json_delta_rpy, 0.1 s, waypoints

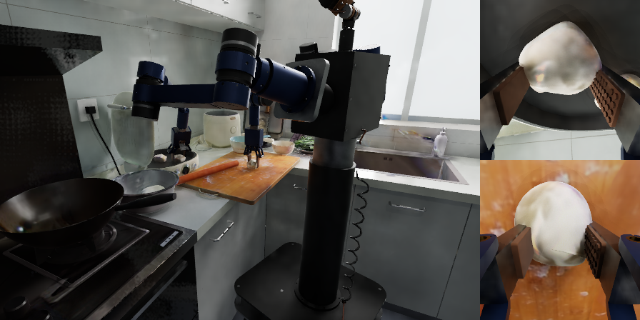R 382 -62 40, 0 0 -100, -97 -24 0, 35. L 661 188 70, 45 -13 -88, 28 96 0, 51. Camera -453 883 490, 66 -68 -32, -71 -70 0

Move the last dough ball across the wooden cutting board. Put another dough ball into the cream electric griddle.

{"right": {"position": {"x": -0.2, "y": 0.4, "z": -1.5}, "rotation": {"roll": -0.1, "pitch": 0.2, "yaw": 0.7}, "grip": 0.96}, "left": {"position": {"x": 0.6, "y": -0.3, "z": -1.6}, "rotation": {"roll": -0.1, "pitch": -0.2, "yaw": 0.4}, "grip": 0.90}}
